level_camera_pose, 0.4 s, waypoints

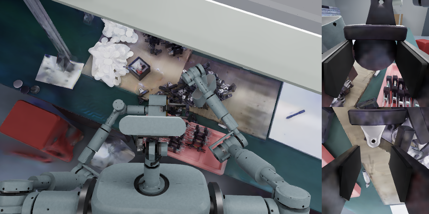R 265 1275 458, 27 94 -20, 61 -1 79, 35. L 127 1145 373, 100 0 -4, -4 1 -100, 50. Camera 1339, 1 94 33, 100 -1 0
R566819365527594480561499579035 L532786343600500496496501400050

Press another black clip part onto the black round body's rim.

R564824365527594479561500579035 L532785344600500496496501400009
